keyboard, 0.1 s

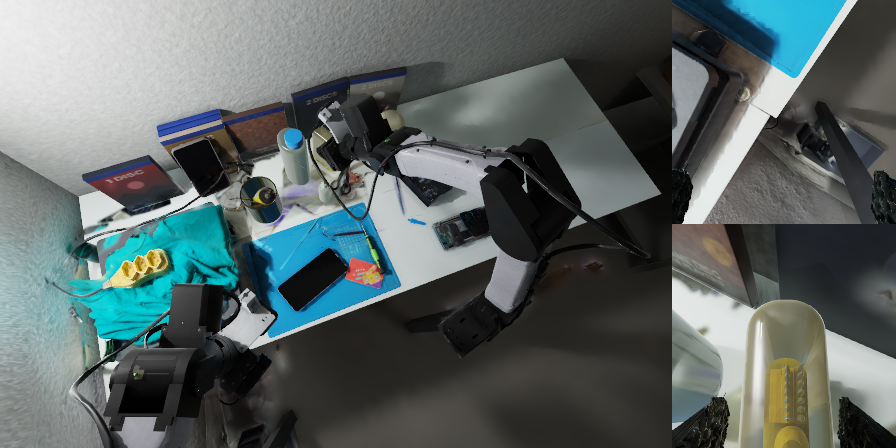R -14 684 437, -54 70 47, 68 2 74, 55. L -166 619 -13, 6 99 10, 79 2 -62, 88. Camera 768, 1 94 33, 100 -1 0

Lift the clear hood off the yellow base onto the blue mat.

R> r1 x1 L> a10 r3 s10 i1 q1 l1 x1
